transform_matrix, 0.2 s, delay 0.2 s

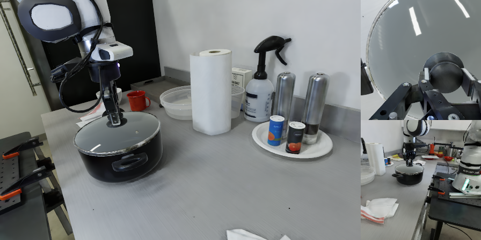R 420 -111 152, 0 -1 -100, 41 91 -1, 46. Camera 262 -668 396, 50 74 -44, 80 -59 -9
matrix: -0.913 0.409 -0.002 0.420 0.409 0.913 -0.009 -0.111 -0.002 -0.009 -1.000 0.152; gripper: 0.046

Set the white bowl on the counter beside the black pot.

matrix: -0.907 0.421 -0.007 0.418 0.421 0.907 -0.004 -0.105 0.004 -0.007 -1.000 0.184; gripper: 0.070
